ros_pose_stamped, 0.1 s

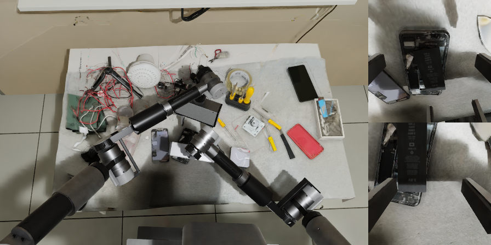R 425 25 60, 30 -3 -95, -12 -99 -1, 58. L 521 27 64, -20 6 -98, -32 -95 1, 82. Camera 58 59 1228, 38 0 -92, 5 -100 2
right_pose: {position: {x: 0.4253, y: 0.0248, z: 0.0601}, orientation: {x: 0.987, y: -0.061, z: 0.151, w: 0.006}}
right_gripper: {position: 0.0584}
left_pose: {position: {x: 0.5209, y: 0.0269, z: 0.0644}, orientation: {x: -0.981, y: 0.164, z: 0.103, w: 0.014}}
left_gripper: {position: 0.0819}

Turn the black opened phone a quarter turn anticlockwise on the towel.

right_pose: {position: {x: 0.4298, y: 0.0254, z: 0.0605}, orientation: {x: 0.986, y: -0.063, z: 0.155, w: 0.005}}
right_gripper: {position: 0.0571}
left_pose: {position: {x: 0.5200, y: 0.0284, z: 0.0605}, orientation: {x: -0.981, y: 0.163, z: 0.106, w: 0.015}}
left_gripper: {position: 0.0812}
